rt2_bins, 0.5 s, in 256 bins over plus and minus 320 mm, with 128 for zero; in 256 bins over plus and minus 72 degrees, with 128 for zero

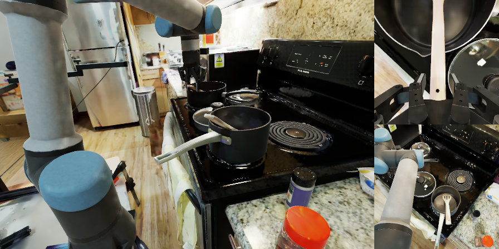R 341 475 192, 0 0 -100, 73 -68 0, 40. Camera 181 -315 404, 13 89 -44, 98 -18 -8

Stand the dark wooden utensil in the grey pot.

0 128 128 128 128 128 128 255
